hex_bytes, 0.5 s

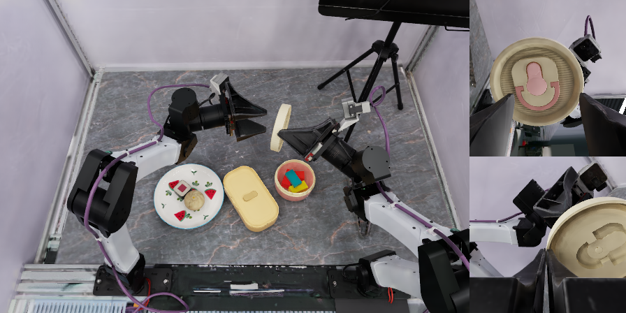R 94 670 444, -78 -29 56, 24 68 69, 3. L 44 703 504, 98 -1 20, -1 -100 -1, 66. Camera 969, -3 87 49, 100 3 0

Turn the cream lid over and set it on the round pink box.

7F580D7F47F880580BFFF7FA7EA80780E7FB7E333C
